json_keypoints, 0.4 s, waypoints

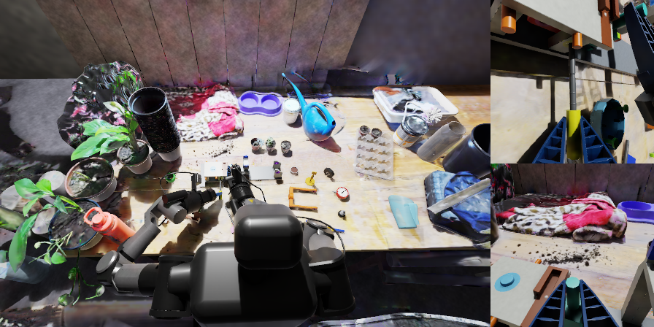R 521 72 85, 92 30 -26, 31 -95 2, 14. L 402 129 41, 51 -60 -62, 1 -71 70, 13. Camera -89 27 1154, 51 -2 -86, -3 -100 1
{"right": {"points": [411.0, 36.6, 116.8, 515.9, 88.5, 85.1, 526.5, 56.2, 85.7]}, "left": {"points": [341.3, 200.6, 115.4, 402.3, 116.6, 52.9, 402.0, 140.5, 29.5]}}

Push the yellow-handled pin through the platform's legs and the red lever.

{"right": {"points": [411.2, 36.3, 116.7, 518.2, 81.6, 85.1, 524.4, 62.7, 85.5]}, "left": {"points": [353.8, 200.8, 115.5, 414.9, 121.7, 48.2, 414.7, 135.9, 34.2]}}
